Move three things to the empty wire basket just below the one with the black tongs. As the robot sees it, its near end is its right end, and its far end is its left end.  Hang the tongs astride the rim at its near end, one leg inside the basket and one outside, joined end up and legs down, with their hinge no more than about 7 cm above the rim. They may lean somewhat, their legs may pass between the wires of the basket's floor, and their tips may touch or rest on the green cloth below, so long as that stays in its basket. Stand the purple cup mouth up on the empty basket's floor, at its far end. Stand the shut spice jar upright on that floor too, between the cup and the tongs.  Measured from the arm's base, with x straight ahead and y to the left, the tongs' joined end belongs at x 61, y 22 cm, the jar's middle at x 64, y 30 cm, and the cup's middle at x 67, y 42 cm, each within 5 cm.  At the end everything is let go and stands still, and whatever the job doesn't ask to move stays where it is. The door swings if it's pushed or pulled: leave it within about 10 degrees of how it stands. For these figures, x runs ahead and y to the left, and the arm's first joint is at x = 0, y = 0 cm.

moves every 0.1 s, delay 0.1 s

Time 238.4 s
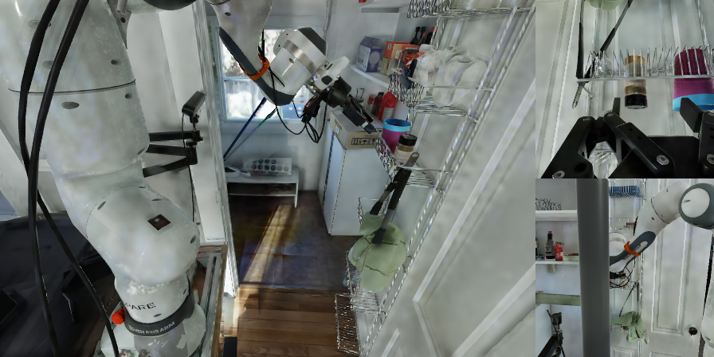C532 R577559411576561477528501596073e463482333

R485494495501504498500
R488495494502503498500
R491496493502503498500
R492496492502503498500
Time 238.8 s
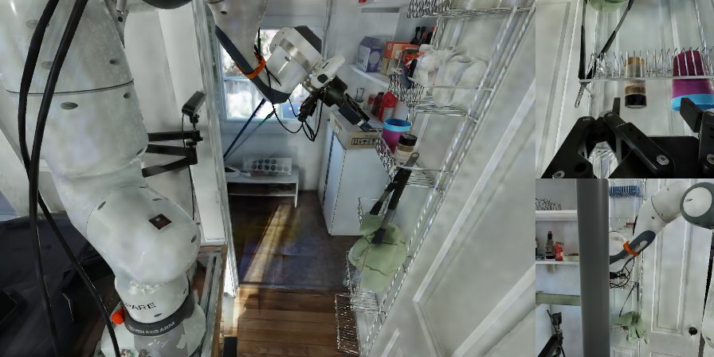C532 R574558412576561476529501596073e462482332

R493497493502503498500
R493497493501503498500
R494497494501503499500
R495497496
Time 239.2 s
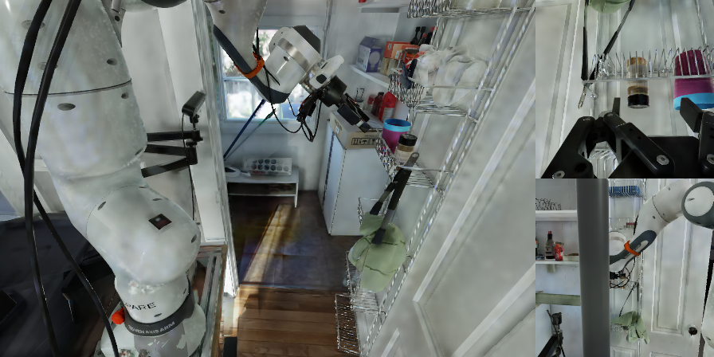C532 R573558411576560476530500595073e461481331

R498498498
hold
hold
hold
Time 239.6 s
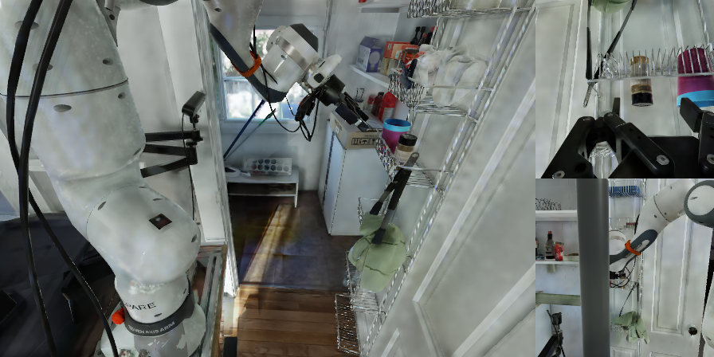C532 R572557410576560475532500595073e460481330

hold
hold
hold
hold
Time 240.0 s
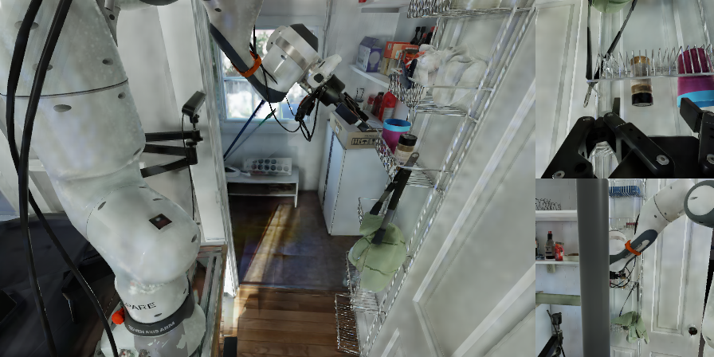C532 R572557410576560475532500595073e460481330

hold
hold
hold
hold
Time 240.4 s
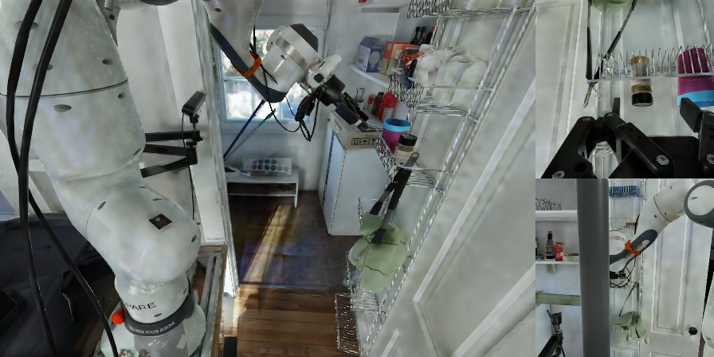C532 R572557410576560475532500595073e460481330

hold
hold
hold
hold
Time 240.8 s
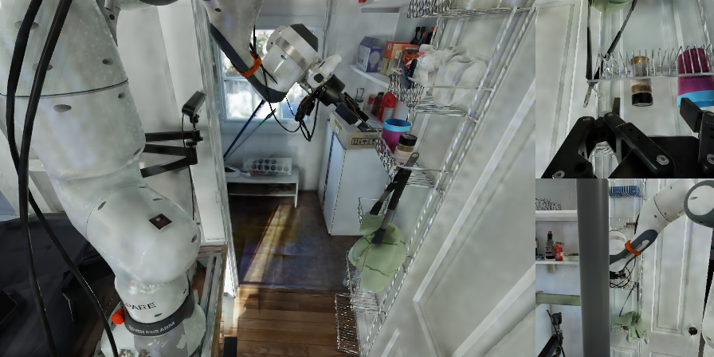C532 R572557410576560475532500595073e460481330

done
